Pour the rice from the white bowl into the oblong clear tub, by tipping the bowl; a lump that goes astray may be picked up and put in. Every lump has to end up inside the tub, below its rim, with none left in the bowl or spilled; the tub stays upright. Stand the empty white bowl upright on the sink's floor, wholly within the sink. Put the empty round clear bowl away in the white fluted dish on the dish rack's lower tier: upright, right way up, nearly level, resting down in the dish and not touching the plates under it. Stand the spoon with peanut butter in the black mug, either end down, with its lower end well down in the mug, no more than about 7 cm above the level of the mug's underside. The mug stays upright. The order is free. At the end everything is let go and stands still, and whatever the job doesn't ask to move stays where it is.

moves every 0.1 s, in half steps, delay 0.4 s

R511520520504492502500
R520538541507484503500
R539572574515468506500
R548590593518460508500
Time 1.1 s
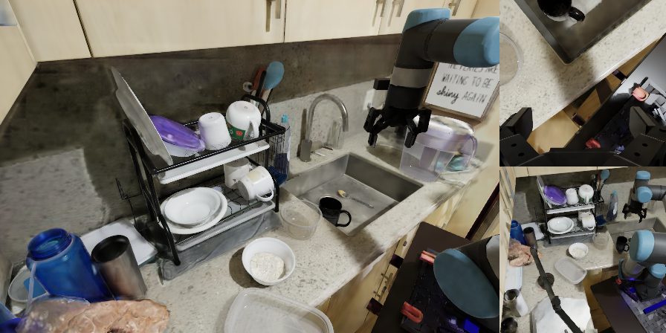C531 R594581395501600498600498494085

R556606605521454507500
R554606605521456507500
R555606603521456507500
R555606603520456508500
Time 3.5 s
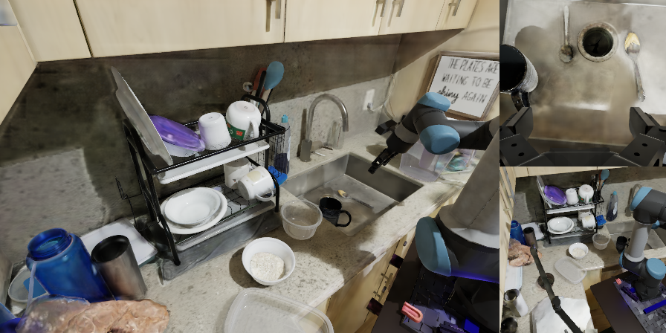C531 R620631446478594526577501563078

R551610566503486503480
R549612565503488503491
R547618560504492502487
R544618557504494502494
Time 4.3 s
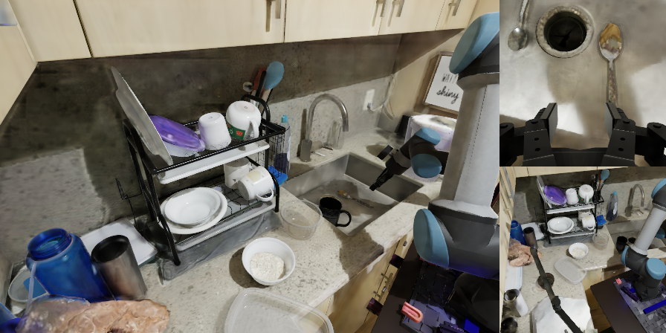C531 R637669468470592526567501574038

R511536515
R505516509
hold
hold
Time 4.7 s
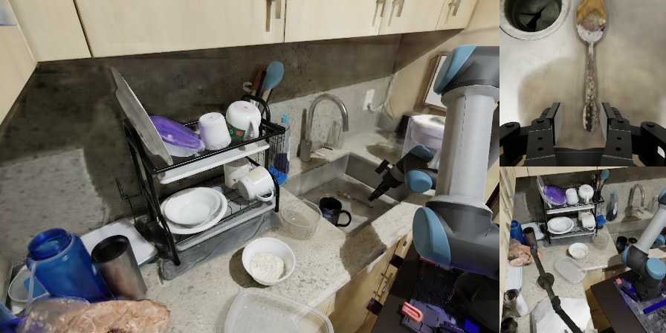C531 R643688475469592526566501575036

R501510503
R503522503502502501500
R504536502502502501494
R504542502502502501494
R502536501500502500493
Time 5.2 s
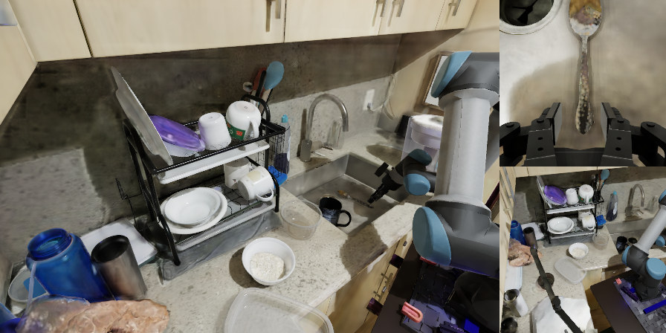C531 R643690476469592526566501575036

R499524502
R499510502
R500504500
hold
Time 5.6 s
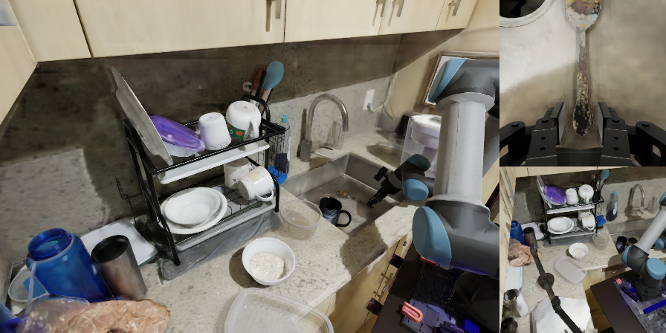C531 R644696476469591527567500574030

hold
R499504502
R499504502
R500504500
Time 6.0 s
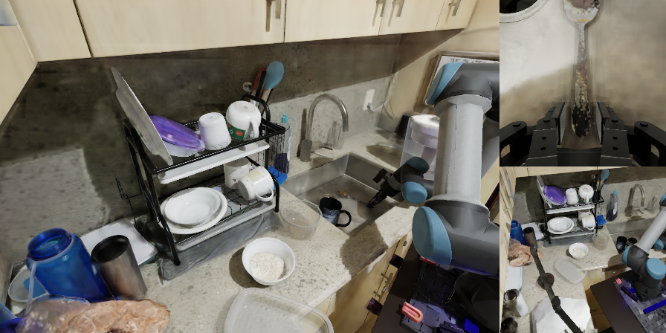C531 R644698476469591527567500574028

hold
R500504500
R500504500
R500504500
R500500500
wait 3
R500500500500500500472
R500498500500500500472
R500498500500500500473
R503494499500500500485
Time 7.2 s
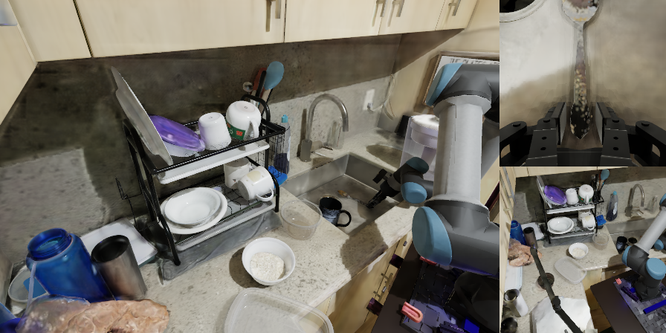C531 R644699476470591527567500574028

R501498498500500500484
R500496500500500500484
hold
hold
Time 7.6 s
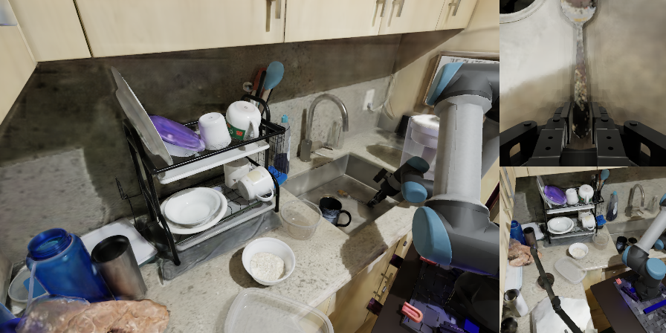C531 R644698476470591528567500574016

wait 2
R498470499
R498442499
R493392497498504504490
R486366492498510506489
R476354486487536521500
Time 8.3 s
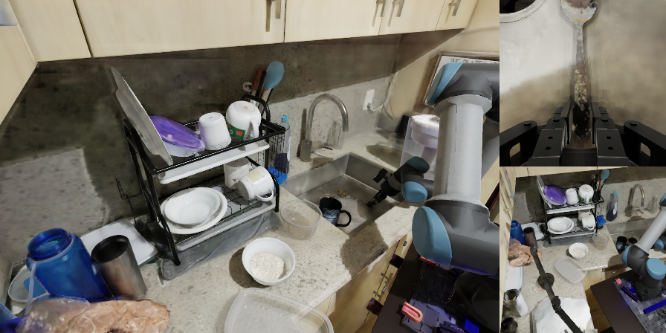C531 R644697476470591528567500574016

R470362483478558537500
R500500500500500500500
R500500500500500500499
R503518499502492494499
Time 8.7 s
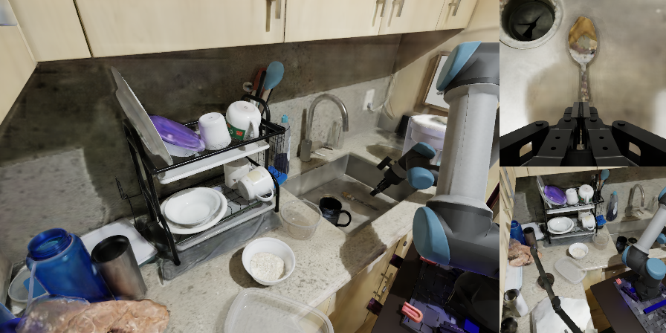C531 R642675475468591528573505568001

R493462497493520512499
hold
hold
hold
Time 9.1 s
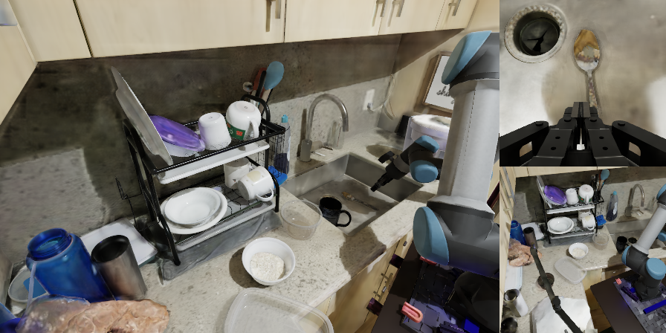C531 R641672474465590527577511563001

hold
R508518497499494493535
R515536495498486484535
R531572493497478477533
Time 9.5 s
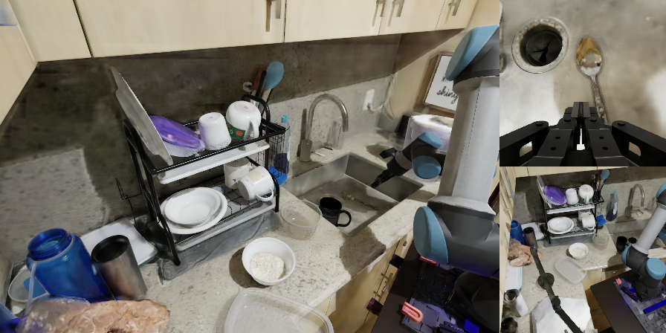C531 R640669474464589527579514559001

R542596492497474475521
R540590493497474477509
R529566492496476479500
R514530497497486486500
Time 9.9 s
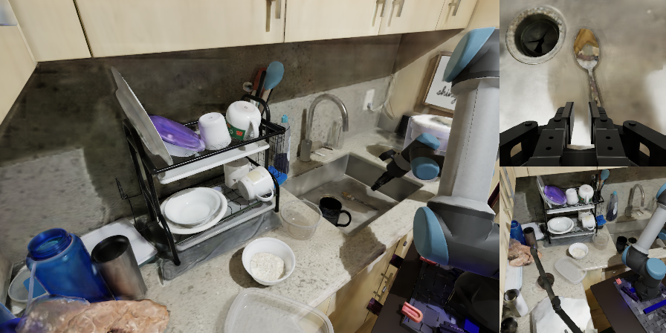C531 R642673473468592525577510563021

R505514498499494493500
hold
hold
hold
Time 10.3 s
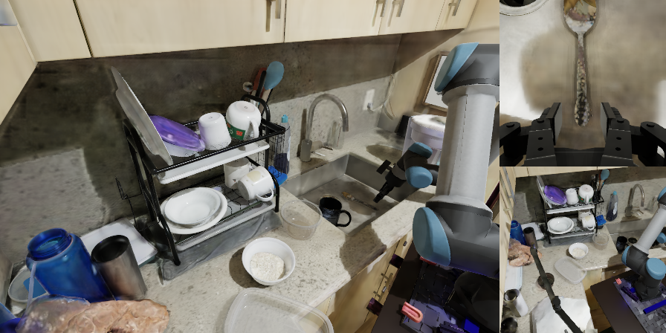C531 R649688472479596518566500575035

R497516501
R497528501499502502500
R497544501499502502495
R497548501502502501495
R497540501502500501493
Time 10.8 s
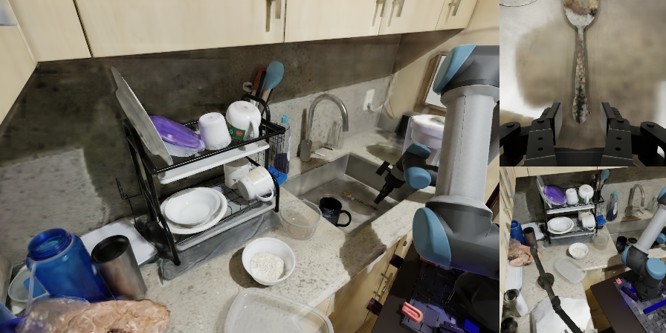C531 R649688472480596518566500575035

R497526501
R500512500
R500506500
hold
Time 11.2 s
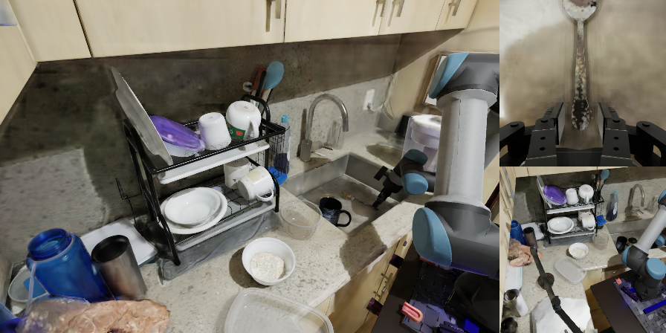C531 R648695472479596519567500574031

hold
R502502501
hold
R502502501
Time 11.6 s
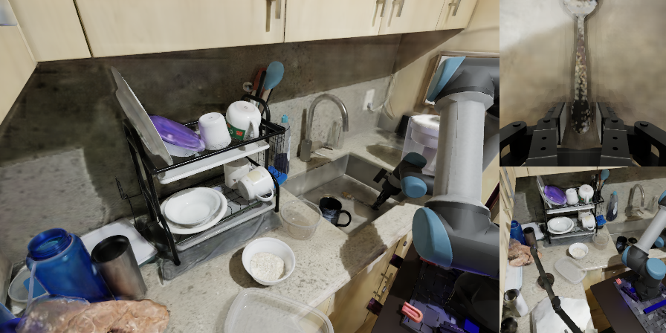C531 R648698472479596519567500574028

R501502498
R501504498
hold
R500504500
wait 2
R500502500
hold
R500504500
R500500500
hold
R501498498
hold
R500498500500500500472
R500496500500500500472
R500496500500500500473
R499498497500500500484
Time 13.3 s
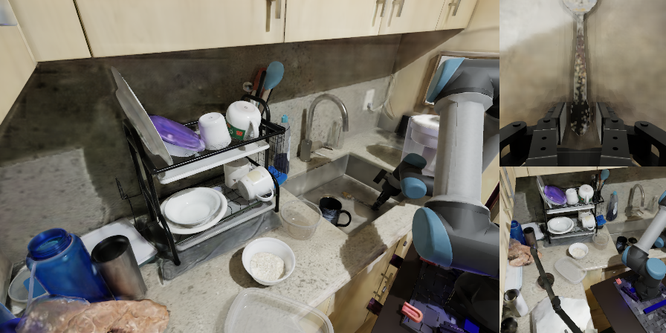C531 R648699472479596519567500574028

R498498499500500500484
R500498500500500500484
hold
hold
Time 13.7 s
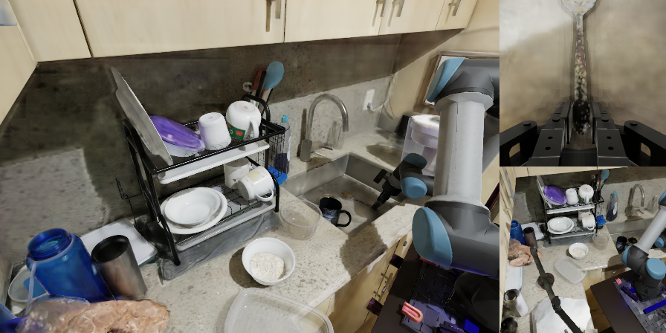C531 R648698472479596519567500574016

hold
R499474502
R498450499
R493404497499502502490
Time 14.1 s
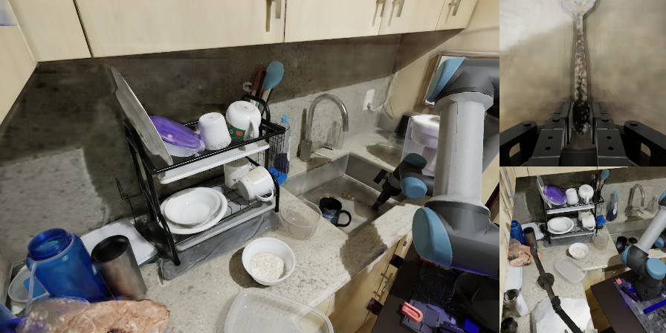C531 R648698472479596519567500574016

R488378493498504504490
R477360488491528518490
R469364485481548531490
R460374481472566542490
R457382478469566544490
